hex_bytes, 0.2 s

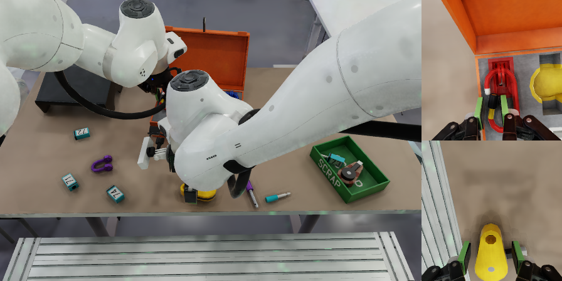R -32 687 443, 0 100 -1, 6 1 100, 57. L -133 636 736, 3 95 31, 99 0 -11, 21. Camera 713, 1 75 66, 100 -2 0

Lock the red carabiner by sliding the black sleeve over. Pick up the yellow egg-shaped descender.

8078037FD7EE808801CAF7FD7F97FA80A8007FAFFB
